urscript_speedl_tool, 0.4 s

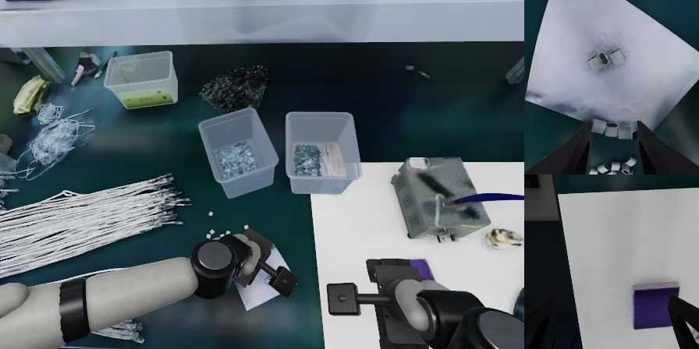R 189 520 25, -2 100 -5, 4 5 100, 89. L -49 632 120, 0 100 -2, -56 -2 -83, 35. Camera 669, -3 87 49, 100 3 0

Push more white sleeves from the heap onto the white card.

speedl(in_tool([0.000, 0.000, 0.000, 0.00, 0.00, 0.00]), a=5) # right
rq_move(2) # right
speedl(in_tool([0.053, 0.003, 0.051, 0.01, -0.01, -0.01]), a=5) # left
rq_move(169) # left
